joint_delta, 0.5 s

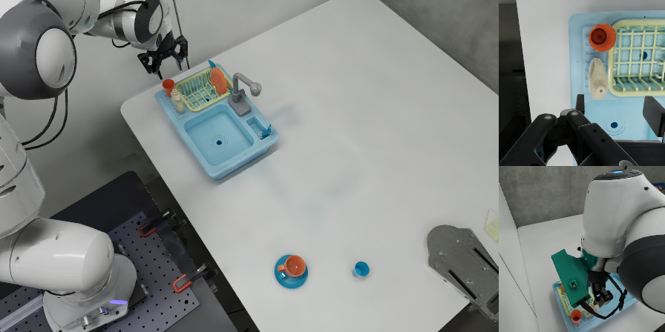R joints 45 20 -2 -118 2 138 136, 437 409 270, 2 2 -100, 100 -6 1, 61. Camera 205 -323 1072, 27 37 -89, 81 -58 0

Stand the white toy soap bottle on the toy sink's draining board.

R500495499500500478500501
